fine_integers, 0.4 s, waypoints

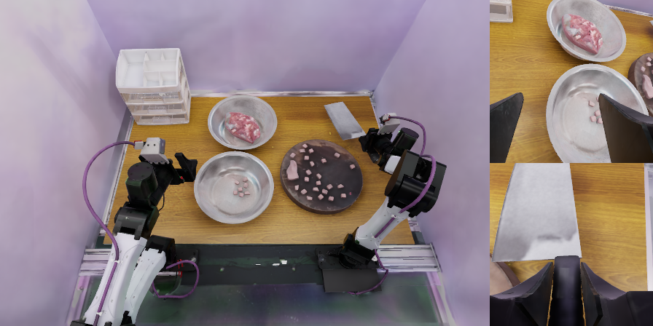R 447 -445 83, 92 16 -36, 16 -99 -3, 30. L 250 236 247, 94 -25 -25, -17 -94 30, 86. Camera -169 45 965, 50 -1 -87, -1 -100 0
44747,-44513,8266,-24898,-1684,-17107,2983,25047,23565,24750,22400,601,16630,8560

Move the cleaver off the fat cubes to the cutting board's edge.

47961,-45503,5614,-24227,-2614,-17459,0,25051,23563,24774,22392,597,16639,8560
